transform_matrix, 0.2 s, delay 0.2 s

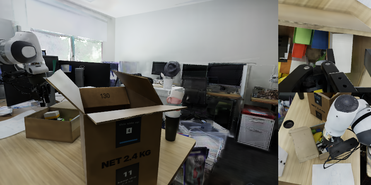R 451 234 149, 17 4 -98, 76 63 15, 41. Camera 136 -593 382, 80 57 -20, 59 -81 5
matrix: -0.627 0.760 0.169 0.451 0.775 0.631 0.036 0.234 -0.079 0.154 -0.985 0.149; gripper: 0.041

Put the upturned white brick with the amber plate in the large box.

matrix: -0.618 0.766 0.174 0.457 0.781 0.624 0.030 0.238 -0.085 0.155 -0.984 0.112; gripper: 0.057
